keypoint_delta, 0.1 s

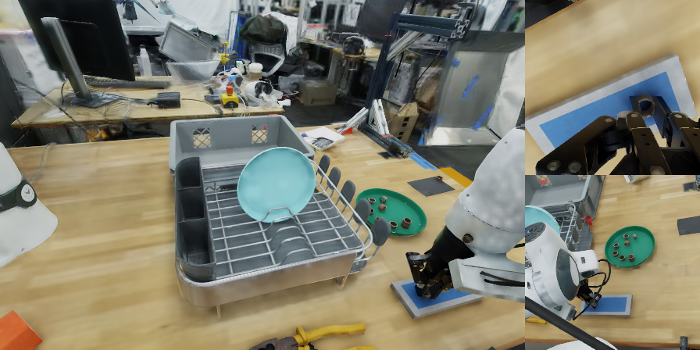R 340 449 270, -1 100 2, -98 -1 17, 19. Camera 480, 3 58 81, 100 -5 0

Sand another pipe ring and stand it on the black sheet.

R540497509484499499521500493
